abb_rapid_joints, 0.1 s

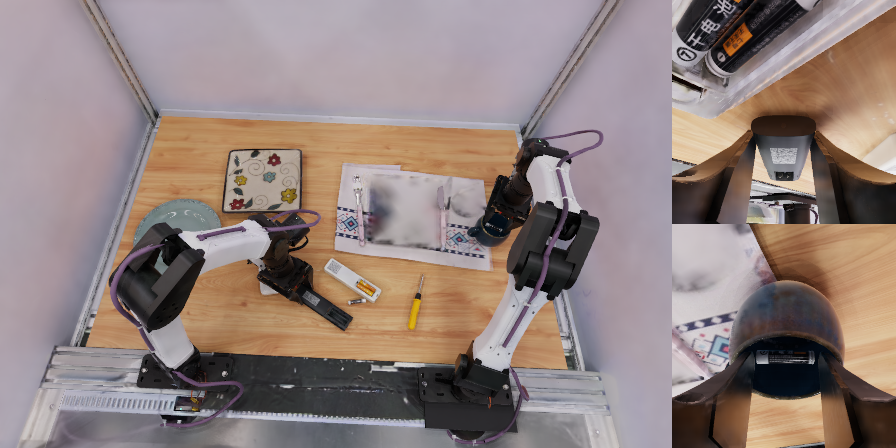R joints -16 122 100 -62 -1 8, 385 -416 65, 10 -4 -99, -41 -91 -1, 43. L joints -38 103 57 -43 11 -97, 194 65 14, -11 -16 -98, 85 -52 -1, 39. Camera -106 -17 937, 47 1 -88, 4 -100 1
T_ROB_R: MoveAbsJ [-16.4,122.2,100.1,-61.7,-0.6,7.8], vmax, fine, tool0;
T_ROB_R: g_MoveTo 43.2;
T_ROB_L: MoveAbsJ [-38.5,102.8,57.4,-43.3,10.7,-96.9], vmax, fine, tool0;
T_ROB_L: g_MoveTo 39.3;

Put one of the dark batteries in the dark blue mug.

T_ROB_R: MoveAbsJ [-16.3,122.6,99.6,-61.9,-0.6,7.9], vmax, fine, tool0;
T_ROB_R: g_MoveTo 31.9;
T_ROB_L: MoveAbsJ [-38.5,102.6,57.4,-43.8,11.1,-96.8], vmax, fine, tool0;
T_ROB_L: g_MoveTo 24.3;
